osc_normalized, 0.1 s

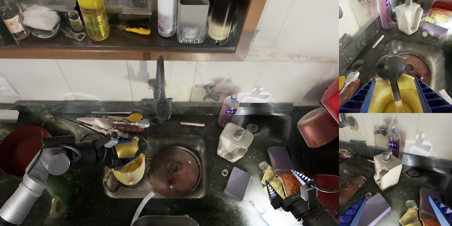R 338 -420 191, 89 36 -28, 38 -93 0, 103. L 450 93 159, 32 -84 -43, -94 -34 -2, 67. Camera 36 -18 1160, 49 -2 -87, 0 -100 2

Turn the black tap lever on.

[0.000, 0.000, 0.000, 0.000, 0.000, 0.000, -1.00, -0.007, 0.040, 0.085, -0.005, -0.012, 0.025, -0.29]
